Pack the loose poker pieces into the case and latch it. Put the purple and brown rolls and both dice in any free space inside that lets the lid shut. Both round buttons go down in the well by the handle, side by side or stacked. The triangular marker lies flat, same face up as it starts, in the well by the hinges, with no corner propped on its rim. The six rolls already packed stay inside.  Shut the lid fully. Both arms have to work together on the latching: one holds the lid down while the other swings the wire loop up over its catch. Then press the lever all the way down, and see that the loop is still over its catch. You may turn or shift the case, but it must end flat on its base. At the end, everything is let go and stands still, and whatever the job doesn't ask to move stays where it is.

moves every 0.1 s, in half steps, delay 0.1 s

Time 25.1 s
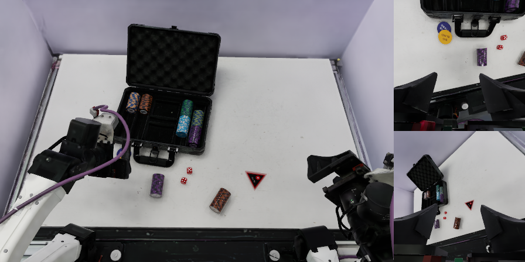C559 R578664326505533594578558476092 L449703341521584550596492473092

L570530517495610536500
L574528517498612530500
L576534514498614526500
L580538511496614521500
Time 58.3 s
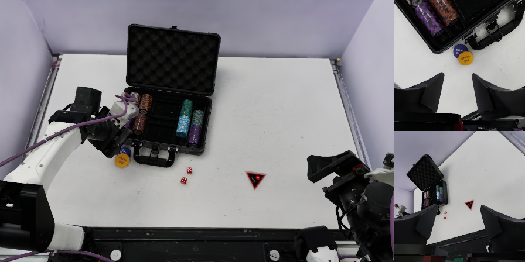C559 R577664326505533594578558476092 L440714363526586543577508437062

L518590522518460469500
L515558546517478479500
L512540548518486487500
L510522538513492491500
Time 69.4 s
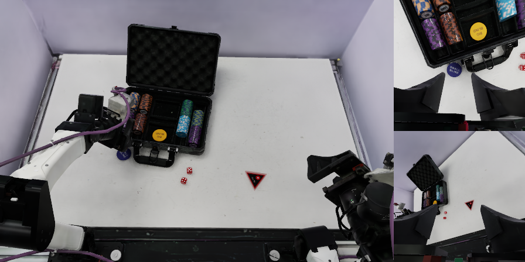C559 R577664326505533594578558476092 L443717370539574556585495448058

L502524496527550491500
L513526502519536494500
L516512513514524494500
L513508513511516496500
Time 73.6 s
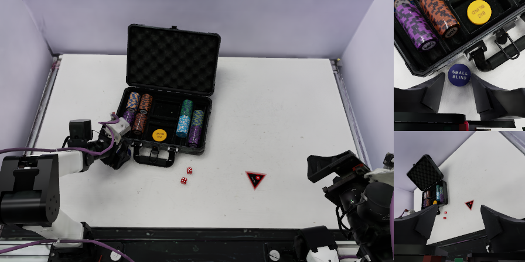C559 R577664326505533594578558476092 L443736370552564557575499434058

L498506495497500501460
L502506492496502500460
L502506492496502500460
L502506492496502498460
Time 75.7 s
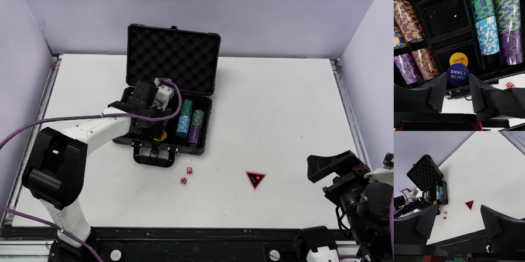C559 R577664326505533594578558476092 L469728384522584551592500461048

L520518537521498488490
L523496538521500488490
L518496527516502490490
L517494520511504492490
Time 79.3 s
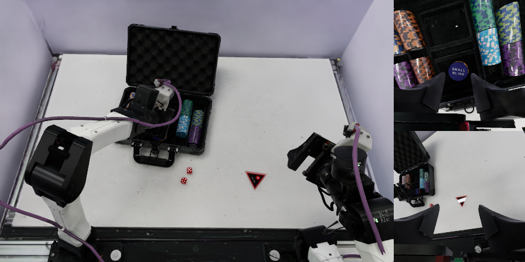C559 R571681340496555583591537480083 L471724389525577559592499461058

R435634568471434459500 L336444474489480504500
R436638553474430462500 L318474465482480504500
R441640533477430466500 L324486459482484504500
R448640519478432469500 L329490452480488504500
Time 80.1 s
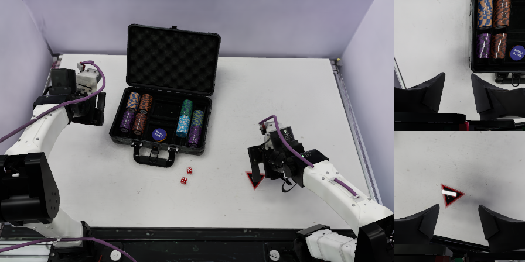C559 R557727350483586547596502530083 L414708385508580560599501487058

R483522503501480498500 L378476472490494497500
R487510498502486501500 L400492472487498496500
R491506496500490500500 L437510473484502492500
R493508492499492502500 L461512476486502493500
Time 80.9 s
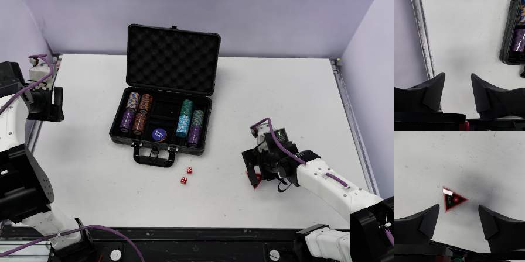C559 R555729351480586547593501537083 L392702382503581559600502492058

R500504496 L501512489493500492500
L501512489493500492500
L500510491494500495500
L501506494
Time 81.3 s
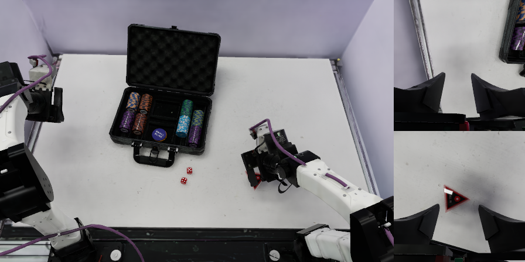C559 R554730350480586546592502538083 L392703381505582557600500492058

hold
hold
hold
hold
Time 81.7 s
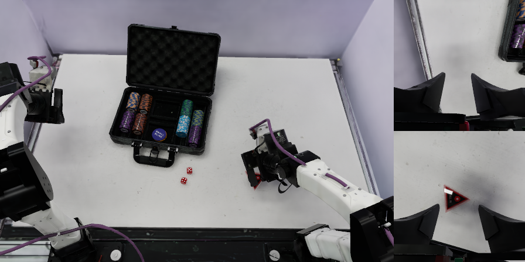C559 R554730350480586546592502538083 L393704381506583556600499491058

hold
R496510503
R494518504
R492530503
R494536504
R496528504
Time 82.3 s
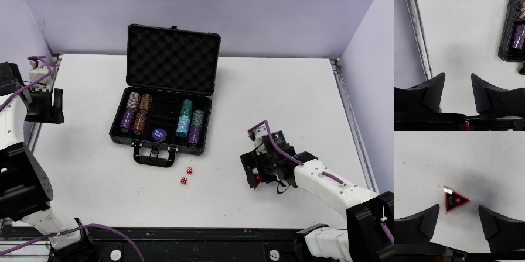C559 R554734350480587545592502539083 L393704381506583556600499491058

R496520507
R496512509
R496510509
R496510507
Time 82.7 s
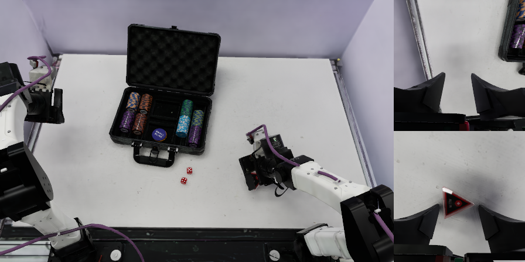C559 R554737350479587545592502539083 L393704381506583556600499491058

R498510504
R500510500
R502510496
R503510495
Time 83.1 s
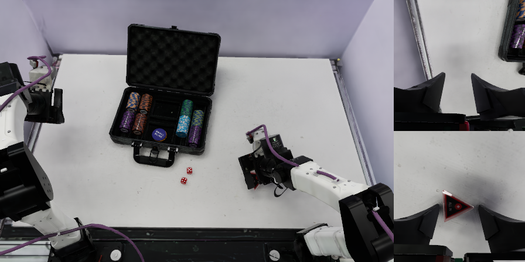C559 R553737351479585547592501539083 L393704381506583556600499491058

R503510495
R503510495
R504510493
R504510493
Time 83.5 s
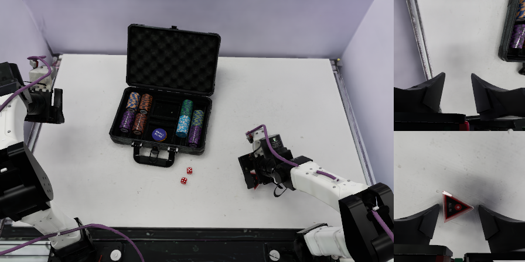C559 R553737352479585548592501539083 L393704381506583556600499491058

R504510493
R502510492496504498460
R502510492496504498460
R504510488494502499460
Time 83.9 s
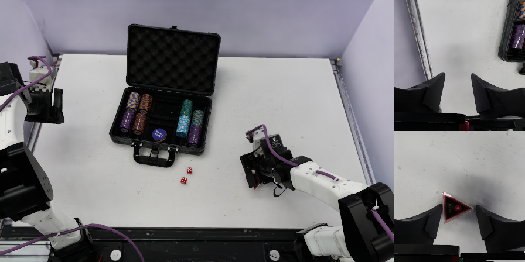C559 R553737352479585549592501539060 L393704381506583556600499491058

R504510487492502498460
R504510487492502498460
R504510487492502498460
R504498487492502498490
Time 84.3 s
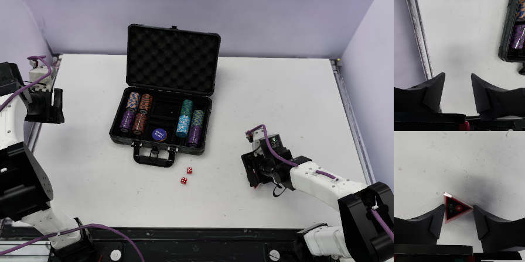C559 R553737352479585549592501539060 L393703381506583556600499491058

R504486487492502498490
R502452487494502499490
R500418491495502497490
R471384517501500498490
R439358550511500501490
R408384577518502500490
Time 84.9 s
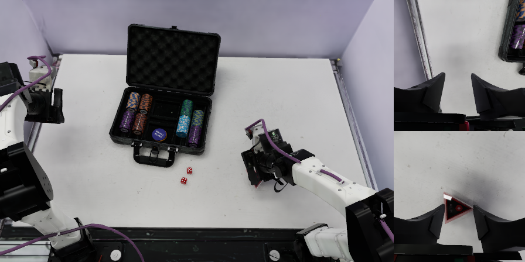C559 R549725354478585547591501541060 L393703381506583556600499491058

R399422586520506496490
R396460591519510494490
R392466604525512495490
R384450623534512499490
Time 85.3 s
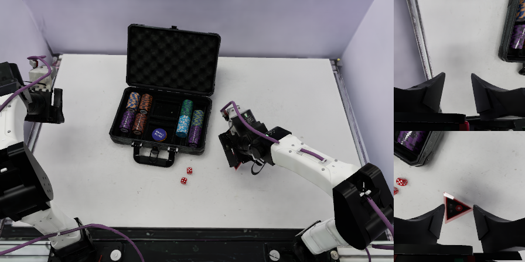C559 R533721362479585549590497543060 L393703381506583556600499491058

R376440635540512505490
R374434636542510505490
R373434633542510505490
R372436630540510505490
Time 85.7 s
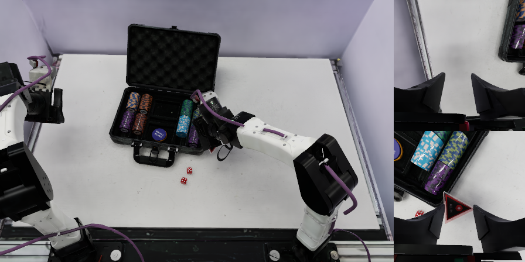C559 R514721378482580557590490542060 L393703381506583556600499491058

R373434629538510504490
R376434626538510504490
R384434621537508503490
R400440606533508501490
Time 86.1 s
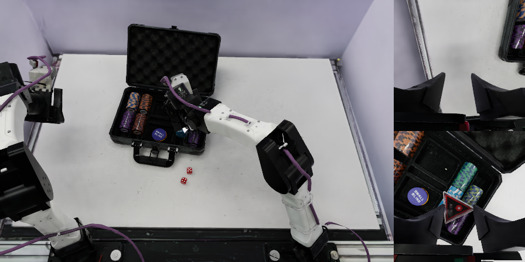C559 R489719399480569570591486540060 L393703381506583556600499491058

R414446591529508496490
R444470568523506494490
R466490550517506493490
R494500526513504493490
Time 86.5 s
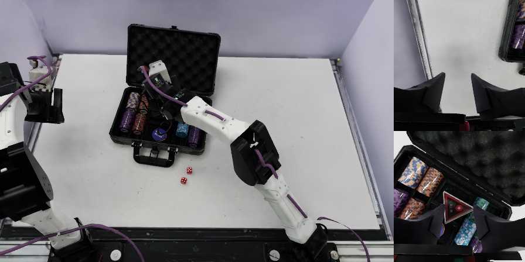C559 R476719410480562576591484537060 L393703381506583556600499491058

R504492520512504495490
R505470516513504497490
R503458517513504500490
R503456517513504502490
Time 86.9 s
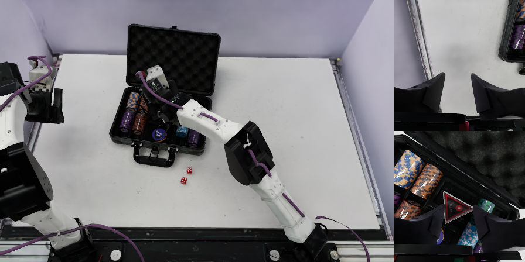C559 R476725410483563576591481537060 L393703381506583556600499491058

R501456516513504502490
R501456516513504502490
R501456516513504502490
R499458515513502502490
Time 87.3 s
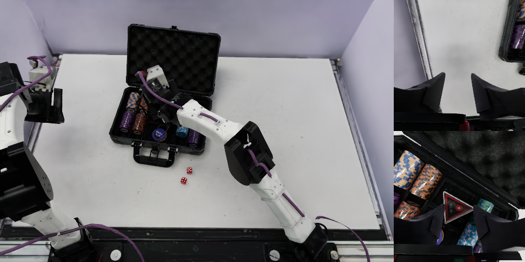C559 R476725411484563576591480536060 L393703381506583556600499491058

R498460513510502503490
R496462509507500504490
R495466506506500505490
R496476503
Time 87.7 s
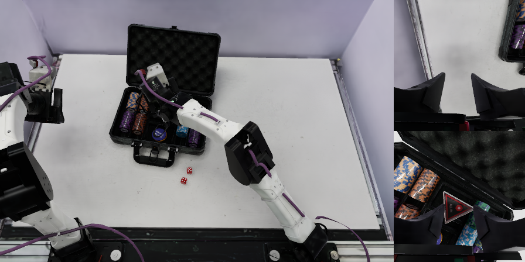C559 R476722412484559579591478534060 L393703381506583556600499491058

R498486499
R501488498
R501488498
R501490498
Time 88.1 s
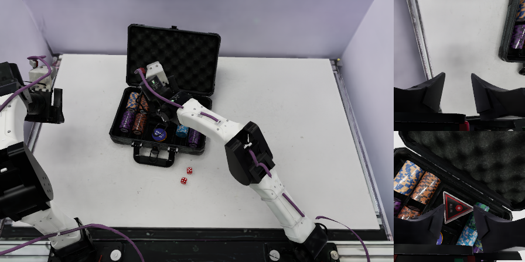C559 R476721413484559579591479534060 L393703381506583556600499491058

R501490498
R501494498
hold
R502508496
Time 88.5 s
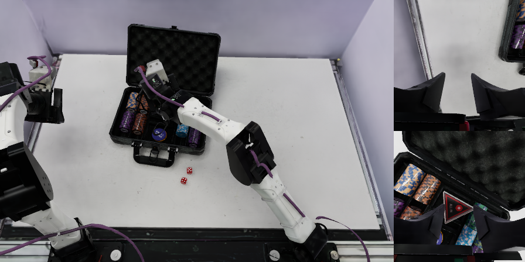C559 R476718413483558580592479534060 L393703381506583556600499491058

R502512496
R502512496
R498504499
R498502499
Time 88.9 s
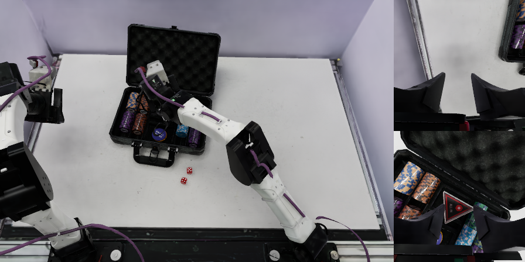C559 R476720412484558579592479534061 L393703381506583556600499491058

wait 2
R499504511
R499506520500502500490
R500512531
R501522543
R508558533494502495490
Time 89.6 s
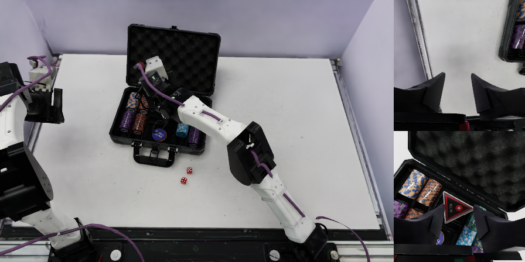C559 R473712415481553582593482533061 L393703381506583556600499491058

R516594521488502487490
R521604508485502486490
R516594504488500487490
R513580497489500490490
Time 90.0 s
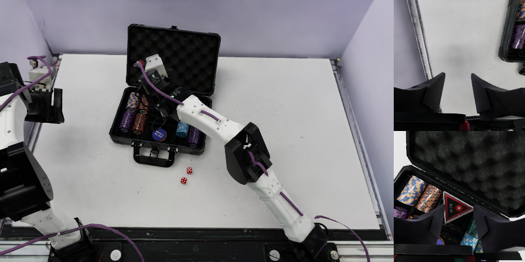C559 R474717417482554582593481533061 L393703381506583556600499491058

R513576493491500491490
R509566491492500494490
R507554490494500495490
R505534498
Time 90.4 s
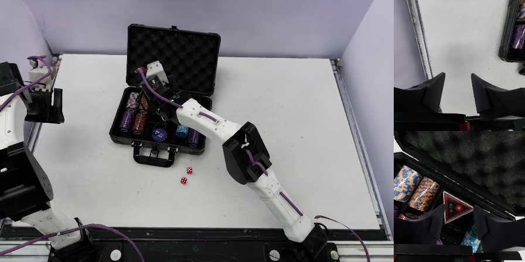C559 R475725416484558580592479533061 L393703381506583556600499491058

R504520502
R503514504
R503514504
R504516502
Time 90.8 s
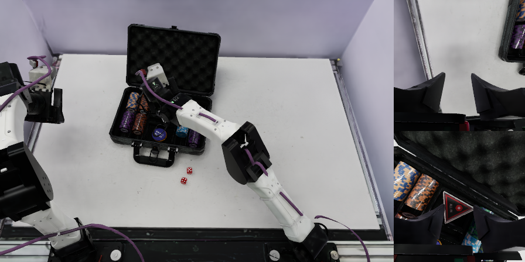C559 R475726416484558580592479533061 L393703381506583556600499491058

R504516502
R504516502
R504516502
R504516502
R504516500
R503514499
R503514499
R500510500
R500510500
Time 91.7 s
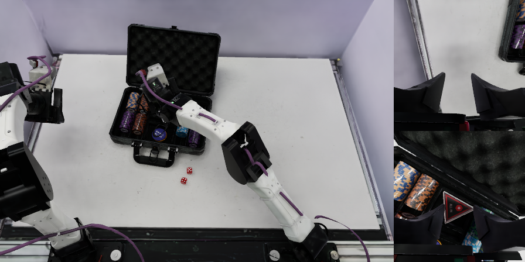C559 R475726416484558580592479533061 L393703381506583556600499491058

R500510500
R500510500
R500510500
R498506499
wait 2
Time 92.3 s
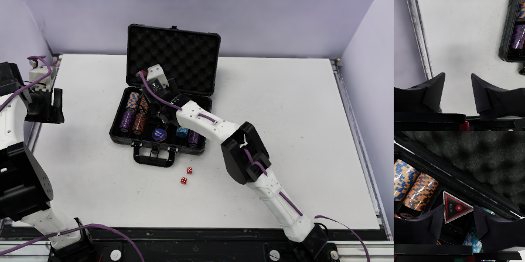C559 R475727416485559580592479533061 L393703381506583556600499491058

hold
R500500500500500500514
R500500500500500500510
R500498500500500500509
hold
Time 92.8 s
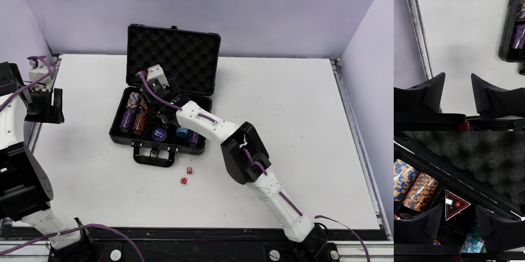C559 R475728416485559580592478533070 L393703381506583556600499491058

R500496500
R500494500
R502482496
R506468492
R515442470498504504485
R527414446497510505485
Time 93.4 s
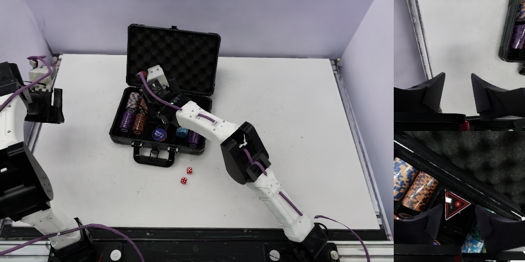C559 R476729415485560579592478533066 L393703381506583556600499491058

R538412403493522510489
R539408369495534515500
R540428341493544519500
R543458325490552520500
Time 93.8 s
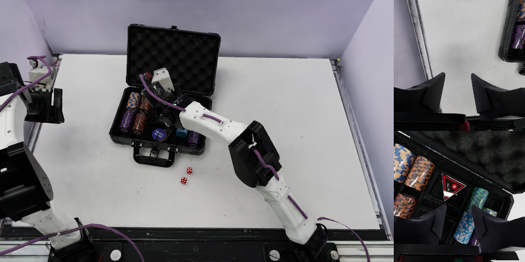C559 R481722402490564576595483527055 L393703381506583556600499491058

R554482321488558519500
R566494323487562518500
R574494327486564515500
R575488327487566516500
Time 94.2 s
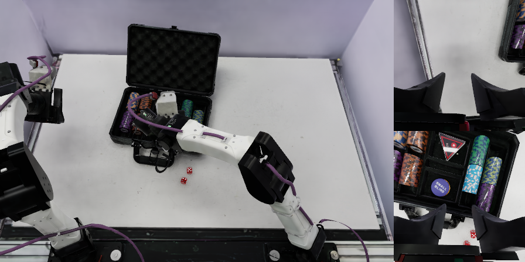C559 R484721375500570571599493507055 L393703381506583556600499491058

R574504344491562513500
R574526358491556509500
R565544401496544504500
R556554438499532502500
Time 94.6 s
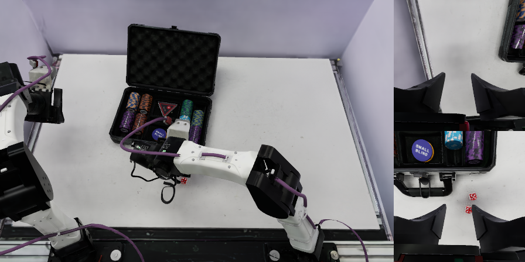C559 R489724351511577563598500483055 L393703381506583556600499491058

R541542471502522501500
R529530488504514500500
R514520494506508501500
R514524494
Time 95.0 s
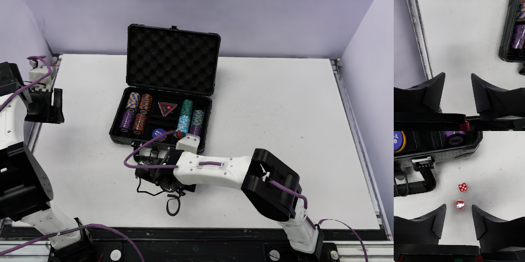C559 R493731346517578561596502471055 L393703381506583556600499491058

R517528493
R520530492504500493500
R520524492502498492500
R522522491503498490500
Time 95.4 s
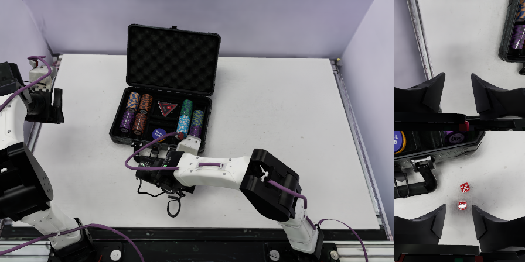C559 R493733346516577561595504470055 L393703381506583556600499491058

R521516490503498490500
R522514491501498489500
R522514491501498489500
R525514490502498487500
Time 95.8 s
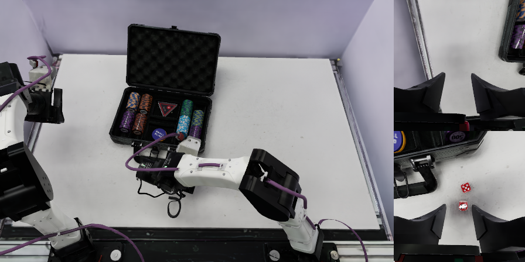C559 R493734346515577562595505470055 L393703381506583556600499491058

R521510493501498489500
R515504496502498492500
R511500501503500495500
R509498504
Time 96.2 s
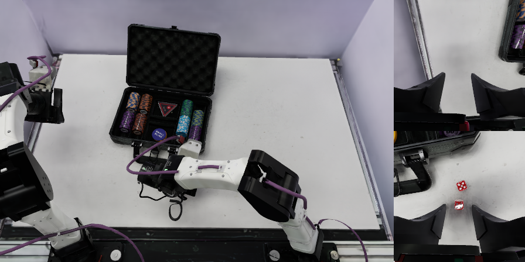C559 R494735345517577561596502471055 L393703381506583556600499491058

R505498503
R504498502
hold
hold
